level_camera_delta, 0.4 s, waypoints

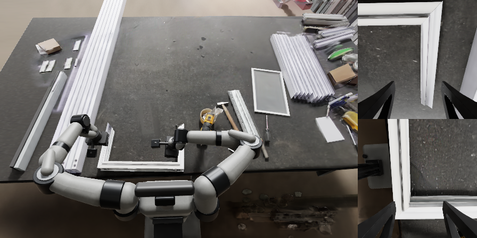R -45 1016 407, -26 97 2, 1 -2 100, 57. L -413 1005 446, -1 100 1, -100 -1 2, 57. Camera 1194, 1 85 52, 100 -1 0

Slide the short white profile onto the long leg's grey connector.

R505490503499500500501 L499501500499500501501
